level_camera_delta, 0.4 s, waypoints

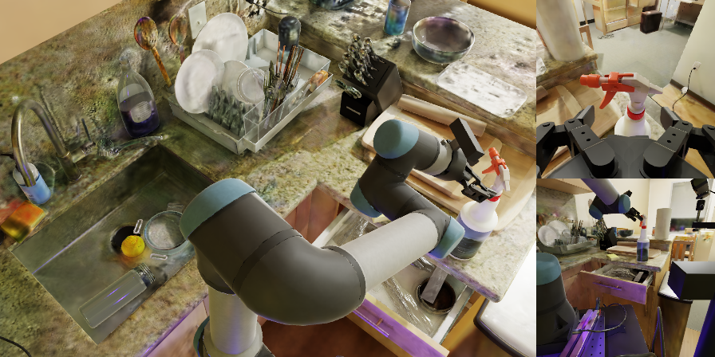R 470 807 638, 82 56 10, 13 -1 -99, 85. Camera 1247, 0 78 62, 100 0 0

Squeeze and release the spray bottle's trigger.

R502502504501505497501
